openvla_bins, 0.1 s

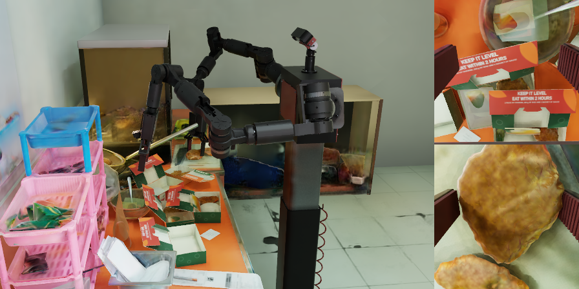R -113 51 2263, -8 98 17, -78 -17 61, 82. L -278 81 1624, -20 92 33, -1 -34 94, 84. Camera 859, 0 -94 -34

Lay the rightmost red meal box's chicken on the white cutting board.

128 128 128 128 128 128 255 128 128 128 128 128 128 255
